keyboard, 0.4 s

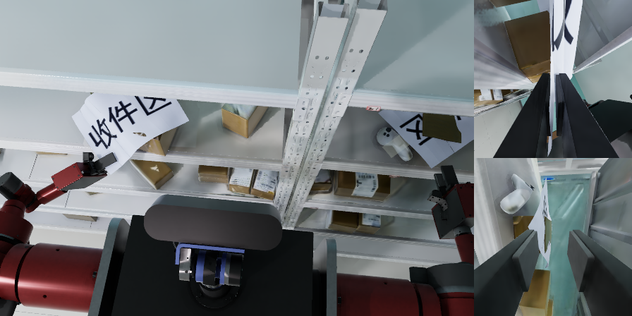R 528 1003 420, -4 9 100, 0 -100 9, 30. L -354 1091 505, 88 -29 38, -13 -91 -39, 3. Camera 1127, 0 91 42, 100 0 0

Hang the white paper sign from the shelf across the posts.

R> a2 f1 s2 i1 q2 l2 z20 L> a3 r11 s3 i1 j1 x3
